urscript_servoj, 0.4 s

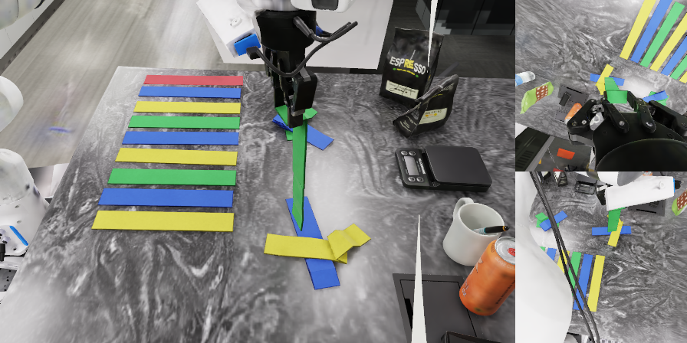R joints -18 17 -6 -64 2 85 -36, 594 -248 324, 6 -2 -100, -20 98 -3, 49. Camera 472 -766 711, 11 71 -70, 99 -14 1
servoj([-0.3173, 0.2956, -0.1116, -1.1205, 0.0428, 1.4844, -0.6309])
rq_move(114)

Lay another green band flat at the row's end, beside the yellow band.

servoj([-0.2958, 0.2521, -0.1566, -1.2754, 0.0193, 1.5349, -0.3228])
rq_move(228)
